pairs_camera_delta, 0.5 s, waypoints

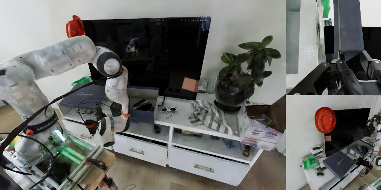R -341 89 1061, -41 -61 68, 0 -74 -67, 32. Camera 906, -5 -83 -56

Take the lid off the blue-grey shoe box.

position x=+2 y=+34 z=+25 rotation rx=+0.2 ry=+0.7 rz=-1.1 grip=-32
